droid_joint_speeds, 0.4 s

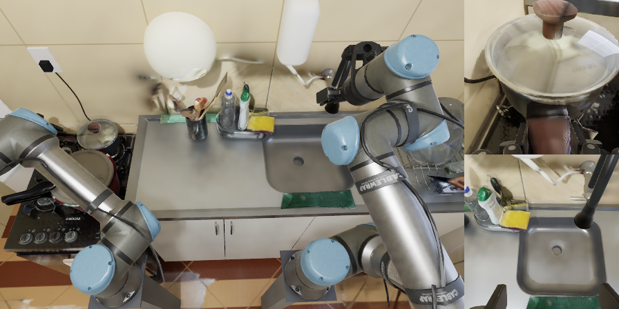R joints -72 -54 -110 -78 84 15, 374 -358 634, 49 2 -87, 3 -100 -1, 88. L joints -37 -154 -60 -88 54 136, 643 678 112, 21 -71 -67, -96 -29 0, 42. Camera -162 -42 1219, 54 -3 -84, -3 -100 1

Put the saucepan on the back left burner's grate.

[0.00, 0.00, 0.00, 0.00, 0.00, 0.00, 0.00, 0.00, 0.00, 0.00, 0.00, 0.00, 0.00, 0.98]
